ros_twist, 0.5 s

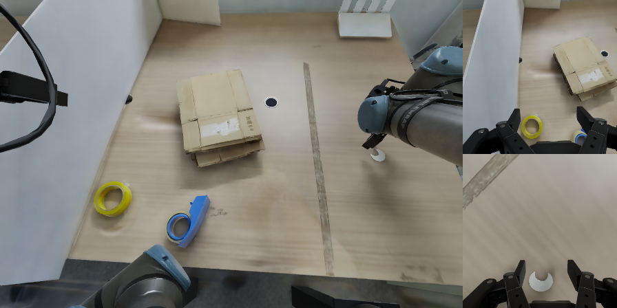R 544 -398 40, 0 0 -100, 78 -63 0, 66. L 373 361 414, 48 1 -88, -2 -100 -2, 88. Camera 155 15 677, 44 7 -89, 7 -100 -5

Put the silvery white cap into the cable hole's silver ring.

right_twist: {linear: {x: -0.042, y: -0.038, z: -0.014}, angular: {x: 0.00, y: 0.01, z: -0.14}}
right_gripper: {position: 0.066}
left_twist: {linear: {x: 0.000, y: 0.000, z: 0.000}, angular: {x: 0.00, y: 0.00, z: 0.00}}
left_gripper: {position: 0.088}
